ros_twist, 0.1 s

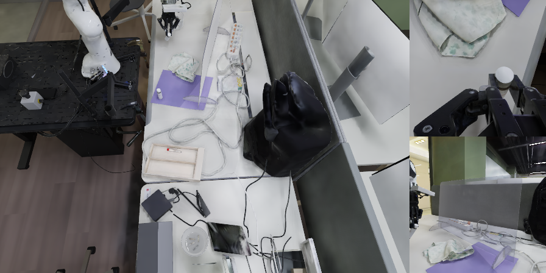R 371 178 147, -12 -36 -93, -93 -29 23, 22. Camera 507 -1047 1150, 3 45 -89, 100 -7 0

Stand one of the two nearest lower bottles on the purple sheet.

twist: {linear: {x: -0.023, y: -0.115, z: -0.006}, angular: {x: -0.22, y: -0.10, z: -0.09}}
gripper: {position: 0.000}
